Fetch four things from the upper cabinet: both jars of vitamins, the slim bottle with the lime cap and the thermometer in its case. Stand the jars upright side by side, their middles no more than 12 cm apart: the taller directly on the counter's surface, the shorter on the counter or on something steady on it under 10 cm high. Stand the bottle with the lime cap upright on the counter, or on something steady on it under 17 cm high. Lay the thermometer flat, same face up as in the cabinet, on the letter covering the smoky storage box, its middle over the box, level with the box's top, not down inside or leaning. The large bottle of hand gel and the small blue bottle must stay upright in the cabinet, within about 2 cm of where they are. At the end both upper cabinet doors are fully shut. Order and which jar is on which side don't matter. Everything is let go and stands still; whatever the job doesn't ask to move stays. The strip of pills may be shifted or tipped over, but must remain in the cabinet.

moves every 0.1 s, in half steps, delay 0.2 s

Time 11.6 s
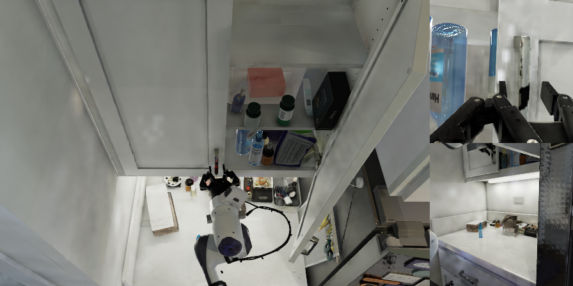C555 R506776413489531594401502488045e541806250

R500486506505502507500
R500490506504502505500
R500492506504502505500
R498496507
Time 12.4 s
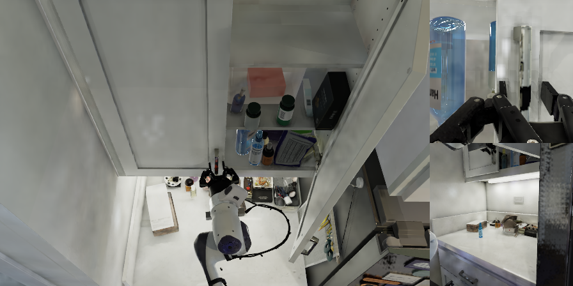C555 R506774415489528595401500489045e540806252

hold
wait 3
R499500498500500500460
R499500498500500500460
R499500498500500500460
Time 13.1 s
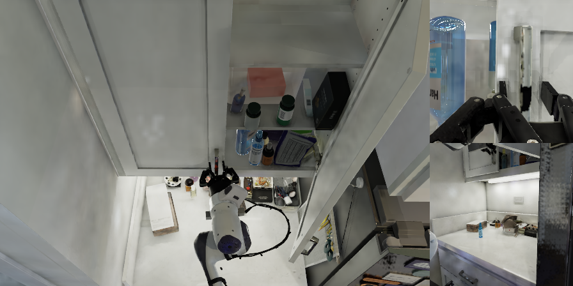C555 R506774415489528595401500489041e540806252

R499500498500500500469
R499500498500500500478
R501500497500500500486
R501500497500500500486
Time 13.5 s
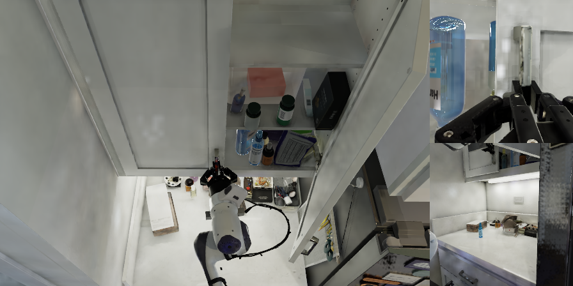C555 R506774415489528595401500489015e540806251

R501500497500500500486
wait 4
R497500474
R492500450500498500490
R482500406500496500490
R472500367502492499490
R459500336502490499490
R444500320502488499490
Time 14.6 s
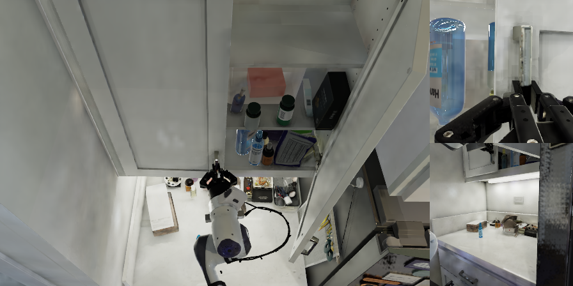C555 R505774411489528595401500489015e541807248

R430500317503488501490
R419500321503488501490
R406500332503486501490
R399502343503486503490
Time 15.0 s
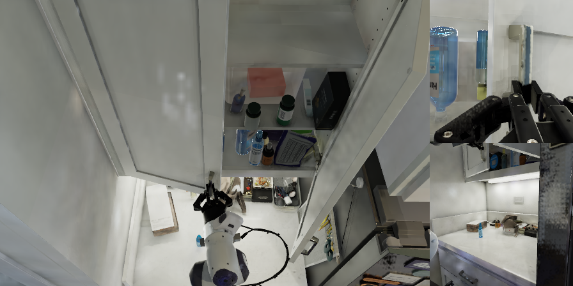C555 R499773389486527595401501486016e543812231

R390502357503486503490
R386502369503486503490
R377502381501486504490
R373502391501486502490
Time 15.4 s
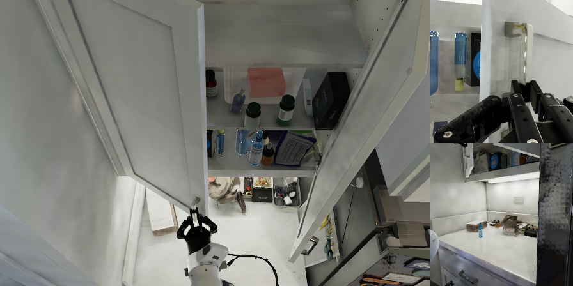C555 R485773366482525595402501481016e544820217

R374504408499488503490
R380504423497488503490
R407504445494492502490
R433504463494494502490
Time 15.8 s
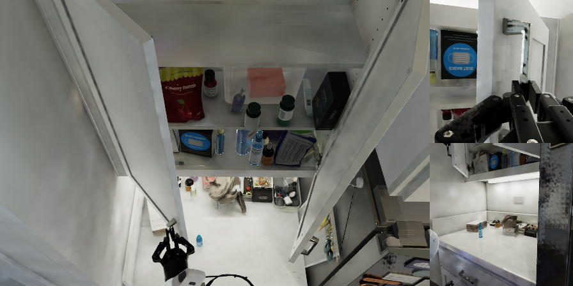C555 R466773349477521595403502476014e543825211

R468504482494498500490
R489504493492500501490
R499504498492500501516
R500504500492500501516
